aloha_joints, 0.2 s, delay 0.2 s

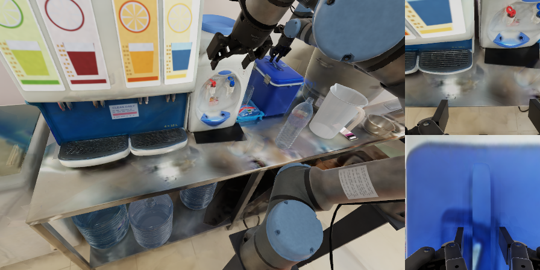R joints -77 -142 -37 -78 88 11, 893 -247 306, 22 0 -97, 1 -100 0, 41. L joints -46 -53 -110 -85 71 40, 371 360 537, 48 1 -88, 0 -100 -1, 87. Camera -79 616 765, 65 -31 -69, -32 -94 12
[-0.805, -0.927, -1.924, -1.480, 1.242, 0.690, 0.99, -1.343, -2.486, -0.652, -1.353, 1.528, 0.198, 0.47]

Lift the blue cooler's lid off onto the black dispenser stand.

[-0.805, -0.927, -1.924, -1.480, 1.242, 0.690, 1.00, -1.343, -2.490, -0.658, -1.346, 1.528, 0.198, 0.47]
